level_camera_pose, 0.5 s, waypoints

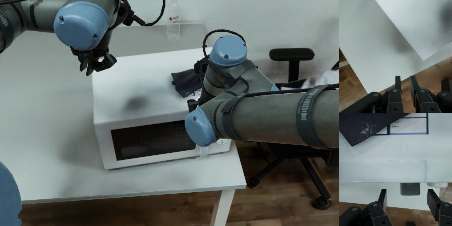R 115 718 661, -5 97 26, 98 0 18, 56. L -204 514 636, -32 93 19, 80 37 -46, 14. Camera 961, 0 73 69, 100 0 0
R529680415495597526598500518056 L449628409468593519580537454014

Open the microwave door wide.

R529688416495597525598500518056 L449628409468593519580538454014
